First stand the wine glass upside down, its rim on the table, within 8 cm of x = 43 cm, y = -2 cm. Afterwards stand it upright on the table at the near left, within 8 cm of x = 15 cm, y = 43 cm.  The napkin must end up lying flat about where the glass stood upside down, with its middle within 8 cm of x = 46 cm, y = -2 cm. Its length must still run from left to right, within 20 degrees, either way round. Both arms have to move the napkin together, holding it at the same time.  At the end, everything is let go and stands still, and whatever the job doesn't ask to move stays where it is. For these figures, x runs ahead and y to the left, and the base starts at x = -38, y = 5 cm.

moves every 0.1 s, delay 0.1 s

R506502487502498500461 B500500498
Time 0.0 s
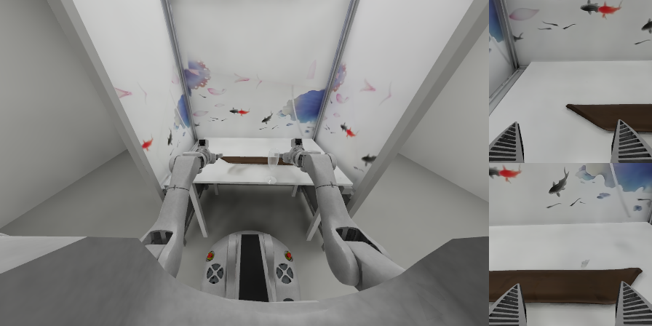C534 R565612438500544590600502499108e554591280 L448611439498543590600501501119e438590282 E500533

R512505473505496500461
R512508478503498499481
R504513476503497499500
R498511470506495500500
R500517463506495500500
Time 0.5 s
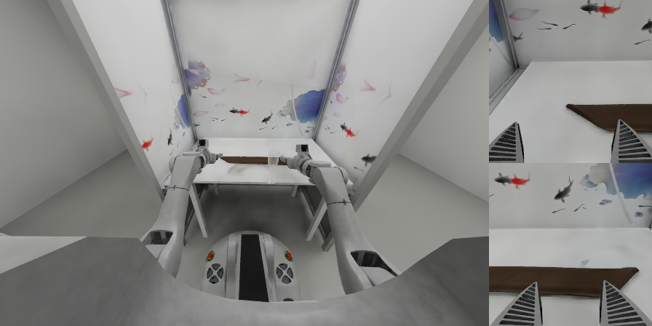C534 R568613428495536593600502505078e558596268 L448611439498543590600501501119e438590282 E500533

R500514473504497500500
R497515474504496500500
R493514470506495501500
R493518465506495500500
R495514476504496500500
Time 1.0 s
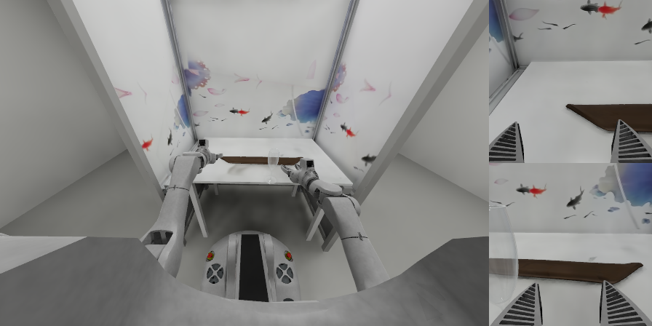C534 R564620413486525596599501514078e561600248 L448611439498543590600501501119e438590282 E500533

R490515479504496500500
R483516477506495501500
R479519474506495501500
R476518480505495501500
R475516486505496501500
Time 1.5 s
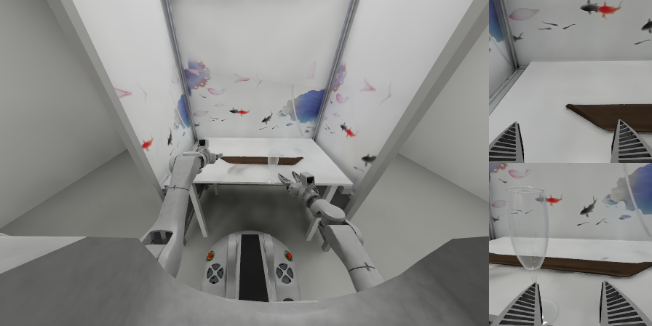C534 R556626403479515597598500521078e561600238 L448611439498543590600501501119e438590282 E500533

R478513491504496501500
R483509493502497501500
R486506496
R486505498501499500500
R488505499
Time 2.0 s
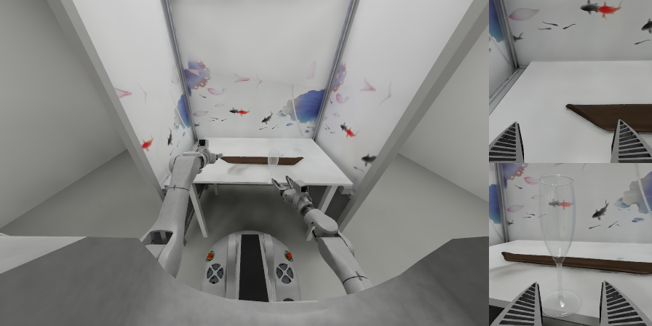C534 R549630401475511596597500525078e559599236 L448611439498543590600501501119e438590282 E500533

R491503500
R492501501
R492500501501499500500
R492500501
R492500501
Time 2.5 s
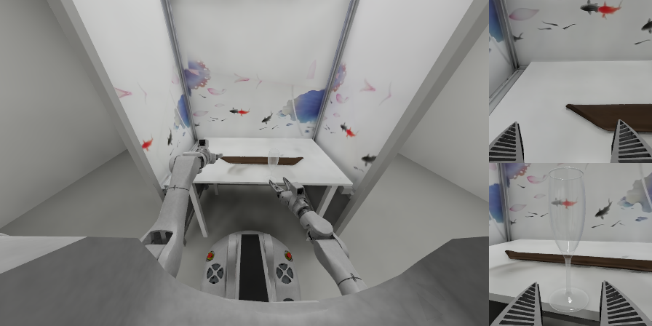C534 R546632401475511596597500525078e558599236 L448611439498543590600501501119e438590282 E500533

R493500500
R496499501
R497499501
R497499501
R498499500
R498499501
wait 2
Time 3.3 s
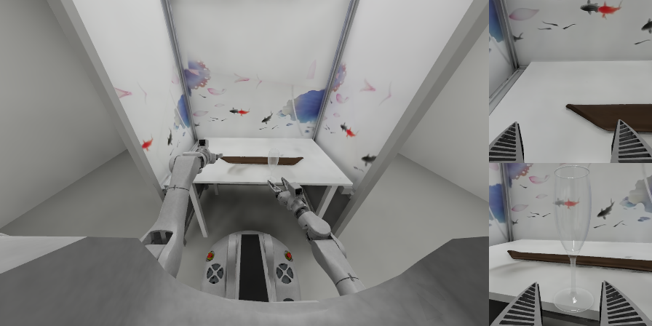C534 R544632401474511596597500526078e557599239 L448611439498543590600501501119e438590282 E500533

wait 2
R497500515501500500495
R495501529501499501495
R495499537502499501492
R496497525502500500492
R494496522501500500492
R494499524500500500492
